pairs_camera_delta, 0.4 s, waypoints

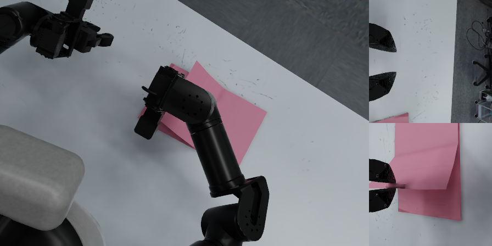R -12 -91 1151, 14 -5 99, -87 -48 10, 8. L -232 -258 1177, 30 -25 92, 85 51 -13, 36. Camera 1215, 0 -27 -96

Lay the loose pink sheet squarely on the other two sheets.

R: position x=-62 y=-11 z=+79 rotation rx=+0.0 ry=-1.3 rz=+0.3 grip=-8 | L: position x=+0 y=+0 z=+0 rotation rx=+0.1 ry=+0.1 rz=+0.0 grip=-1
